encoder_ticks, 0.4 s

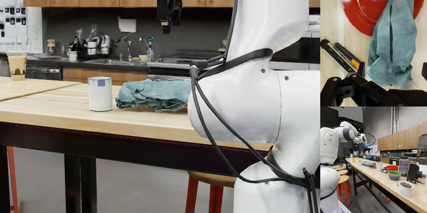R joints 1 15 19 -79 -13 104 -52, 667 165 233, 22 -7 -97, -93 28 -23, 88. Camera -726 141 272, 98 4 -18, 4 -100 0
2059,2216,2260,1152,1903,3235,1455,88

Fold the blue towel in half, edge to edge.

2055,2176,2258,1089,1906,3265,1476,88
